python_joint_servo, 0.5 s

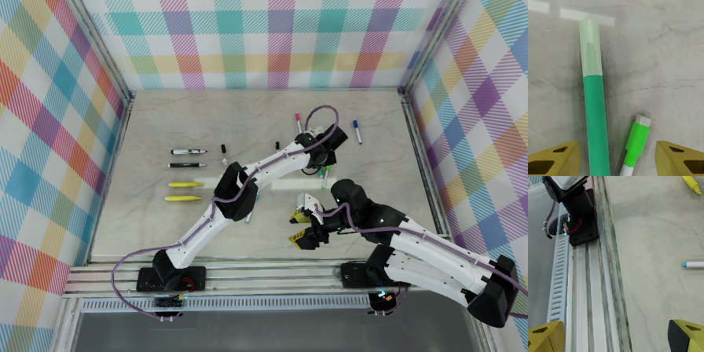R joints 50 44 30 -23 -37 -5, 90 -51 177, -3 88 -48, 95 -12 -28, 56. L joints -55 149 138 -50 -14 -58, 387 -175 59, 47 -25 -85, 4 -95 30, 40. Camera -188 32 982, 48 -1 -88, -2 -100 0
right.servo_j([0.869, 0.765, 0.522, -0.397, -0.647, -0.092])
right.gripper.move(0.056)
left.servo_j([-0.960, 2.602, 2.416, -0.867, -0.249, -1.009])
left.gripper.move(0.040)

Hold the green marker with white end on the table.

right.servo_j([0.860, 0.747, 0.501, -0.359, -0.649, -0.091])
right.gripper.move(0.055)
left.servo_j([-0.942, 2.733, 2.555, -0.907, -0.291, -1.049])
left.gripper.move(0.041)
